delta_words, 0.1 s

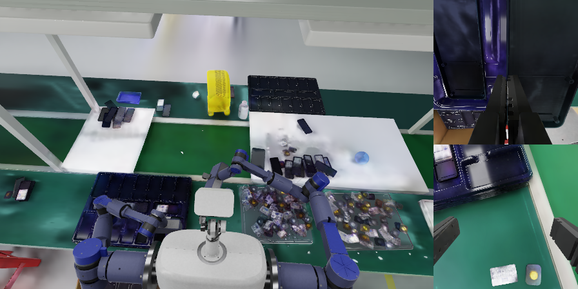R -43 1126 523, -48 86 17, 34 0 94, 73. L -228 1217 297, 0 100 0, 100 0 -4, 1. Camera 1308, 1 83 56, 100 -1 0

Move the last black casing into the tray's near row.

R left 1 down 2 near 1 tipaway 0 open 1 L right 1 near 5 tipaway 0 close 1
